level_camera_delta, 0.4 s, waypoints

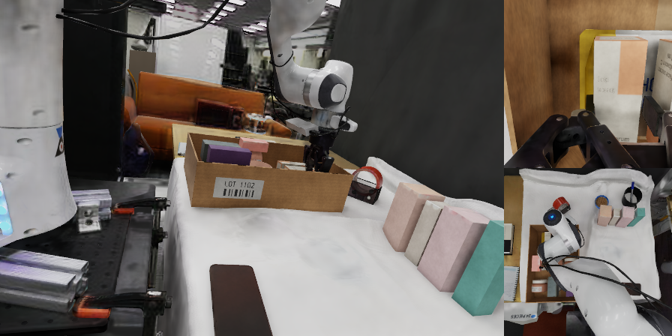R 240 276 848, 0 100 0, -28 0 96, 52. Camera 347, 6 31 95, 98 -19 0

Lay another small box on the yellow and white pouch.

R469442509500500501501
